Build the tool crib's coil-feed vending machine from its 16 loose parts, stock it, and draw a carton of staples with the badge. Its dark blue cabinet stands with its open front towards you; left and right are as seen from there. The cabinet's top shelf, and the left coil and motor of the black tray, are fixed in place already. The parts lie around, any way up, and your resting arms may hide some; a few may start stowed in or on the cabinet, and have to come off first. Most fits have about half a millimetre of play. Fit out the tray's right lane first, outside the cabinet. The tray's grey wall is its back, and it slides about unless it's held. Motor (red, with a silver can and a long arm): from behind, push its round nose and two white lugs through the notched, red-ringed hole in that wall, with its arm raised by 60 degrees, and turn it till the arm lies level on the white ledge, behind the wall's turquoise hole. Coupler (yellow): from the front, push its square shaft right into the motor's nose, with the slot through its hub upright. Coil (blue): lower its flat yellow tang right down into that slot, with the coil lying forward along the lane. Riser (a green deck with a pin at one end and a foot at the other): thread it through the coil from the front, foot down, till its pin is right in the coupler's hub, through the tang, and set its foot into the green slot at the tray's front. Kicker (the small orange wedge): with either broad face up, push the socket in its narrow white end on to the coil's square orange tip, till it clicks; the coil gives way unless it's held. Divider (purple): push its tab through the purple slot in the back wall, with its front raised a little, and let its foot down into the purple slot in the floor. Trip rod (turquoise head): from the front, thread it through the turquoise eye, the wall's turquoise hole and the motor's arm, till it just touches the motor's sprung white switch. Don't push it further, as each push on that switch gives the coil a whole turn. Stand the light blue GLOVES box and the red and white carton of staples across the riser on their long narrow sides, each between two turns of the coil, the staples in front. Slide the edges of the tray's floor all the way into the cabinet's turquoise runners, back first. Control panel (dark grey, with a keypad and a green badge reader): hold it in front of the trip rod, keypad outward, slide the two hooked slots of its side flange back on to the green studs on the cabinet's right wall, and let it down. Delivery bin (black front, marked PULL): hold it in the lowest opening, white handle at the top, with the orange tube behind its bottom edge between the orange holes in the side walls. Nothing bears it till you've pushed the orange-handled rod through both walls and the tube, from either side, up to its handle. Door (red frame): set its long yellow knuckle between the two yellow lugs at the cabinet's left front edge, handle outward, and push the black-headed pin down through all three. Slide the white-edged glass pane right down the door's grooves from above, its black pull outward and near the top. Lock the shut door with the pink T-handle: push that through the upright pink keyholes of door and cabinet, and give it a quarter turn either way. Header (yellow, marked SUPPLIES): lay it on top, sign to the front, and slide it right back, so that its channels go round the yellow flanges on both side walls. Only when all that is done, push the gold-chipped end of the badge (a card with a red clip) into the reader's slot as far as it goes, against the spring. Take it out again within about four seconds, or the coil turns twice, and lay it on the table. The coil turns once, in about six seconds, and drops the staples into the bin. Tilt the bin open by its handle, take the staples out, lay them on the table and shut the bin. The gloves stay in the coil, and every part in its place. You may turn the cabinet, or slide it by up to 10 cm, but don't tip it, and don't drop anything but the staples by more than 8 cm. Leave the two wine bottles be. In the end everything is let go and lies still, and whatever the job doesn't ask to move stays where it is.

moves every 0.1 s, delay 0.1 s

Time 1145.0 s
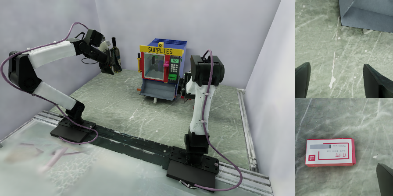C536 R569646469530537588594504466086 L458605460553563557583448479056

R508428502522507497460
R507424500523507498467
R506422499524507498494
R504421496524507498500
